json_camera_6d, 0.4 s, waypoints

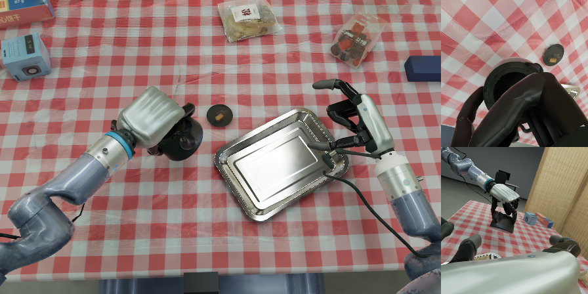R 169 -54 779, -99 -9 10, 11 -98 16, 94, tips 1 76 137, -9 158 143, -16 91 88, -32 91 75, -50 89 66. L -92 -29 846, 34 35 87, 62 -78 7, 80, tips 13 79 130, 27 146 141, 27 87 81, 43 82 71, 59 85 60. Camera 862, 1 -44 -90
{"right": {"position": [0.169, -0.054, 0.779], "rotation": [-0.082, -0.171, -0.982, 0.107, -0.981, 0.162], "gripper": 0.094, "thumb": [0.001, 0.076, 0.137], "index": [-0.009, 0.158, 0.143], "middle": [-0.016, 0.091, 0.088], "ring": [-0.032, 0.091, 0.075], "little": [-0.050, 0.089, 0.066]}, "left": {"position": [-0.092, -0.029, 0.846], "rotation": [-0.703, -0.518, 0.488, 0.622, -0.780, 0.070], "gripper": 0.080, "thumb": [0.013, 0.079, 0.130], "index": [0.027, 0.146, 0.141], "middle": [0.027, 0.087, 0.081], "ring": [0.043, 0.082, 0.071], "little": [0.059, 0.085, 0.060]}}

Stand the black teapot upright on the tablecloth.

{"right": {"position": [0.170, -0.053, 0.779], "rotation": [-0.082, -0.173, -0.982, 0.109, -0.981, 0.163], "gripper": 0.099, "thumb": [0.001, 0.076, 0.137], "index": [-0.009, 0.158, 0.143], "middle": [-0.016, 0.091, 0.088], "ring": [-0.032, 0.091, 0.075], "little": [-0.050, 0.089, 0.066]}, "left": {"position": [-0.111, -0.012, 0.866], "rotation": [-0.704, -0.653, 0.279, 0.706, -0.686, 0.176], "gripper": 0.036, "thumb": [0.013, 0.079, 0.130], "index": [0.027, 0.146, 0.141], "middle": [0.027, 0.087, 0.081], "ring": [0.043, 0.082, 0.071], "little": [0.059, 0.085, 0.060]}}
